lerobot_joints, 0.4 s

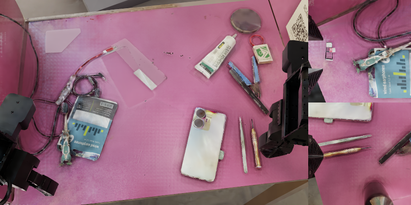R joints -89 -68 105 -128 -163 8 -74, 333 -219 91, 0 -1 -100, -29 -96 1, 0. L joints -60 68 -67 -110 146 73 71, 330 262 57, 0 0 -100, -42 -91 0, 49. Camera 154 41 773, 42 -5 -91, -13 -99 0
{"right_j1.pos": -89.2, "right_j2.pos": -67.7, "right_j3.pos": 104.7, "right_j4.pos": -127.8, "right_j5.pos": -162.7, "right_j6.pos": 7.9, "right_j7.pos": -74.5, "right_grip.pos": 0, "left_j1.pos": -59.7, "left_j2.pos": 68.0, "left_j3.pos": -67.0, "left_j4.pos": -109.6, "left_j5.pos": 145.8, "left_j6.pos": 72.6, "left_j7.pos": 70.5, "left_grip.pos": 45}

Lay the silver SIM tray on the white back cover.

{"right_j1.pos": -91.7, "right_j2.pos": -71.3, "right_j3.pos": 103.4, "right_j4.pos": -128.3, "right_j5.pos": -164.8, "right_j6.pos": 11.4, "right_j7.pos": -76.2, "right_grip.pos": 0, "left_j1.pos": -59.7, "left_j2.pos": 68.0, "left_j3.pos": -67.0, "left_j4.pos": -109.6, "left_j5.pos": 145.8, "left_j6.pos": 72.6, "left_j7.pos": 70.5, "left_grip.pos": 44}
